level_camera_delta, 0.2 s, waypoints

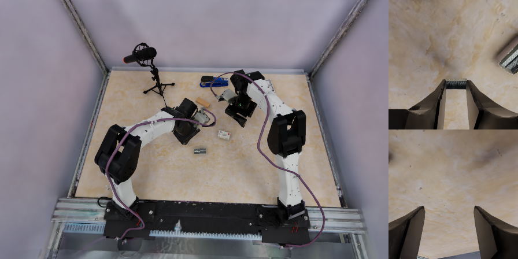R 225 846 490, 0 100 0, 59 0 81, 60. L -55 874 402, 26 95 17, 58 -1 -82, 24. Camera 913, -1 89 46, 100 1 0

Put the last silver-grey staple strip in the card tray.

R500500500500500500501 L524475493503467498495
